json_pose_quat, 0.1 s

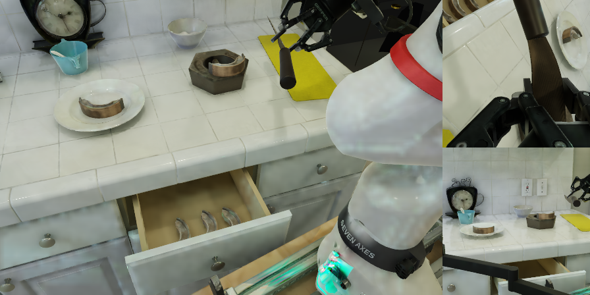R 394 -95 374, 17 76 -63, 63 40 66, 36. Camera -130 374 714, 62 -38 -69, -51 -86 1
{"arm": {"position": [0.394, -0.095, 0.374], "rotation": [0.074, -0.342, -0.835, -0.426], "gripper": 0.036}}

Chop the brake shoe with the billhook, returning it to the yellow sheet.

{"arm": {"position": [0.411, -0.159, 0.317], "rotation": [0.082, -0.408, -0.860, -0.296], "gripper": 0.000}}
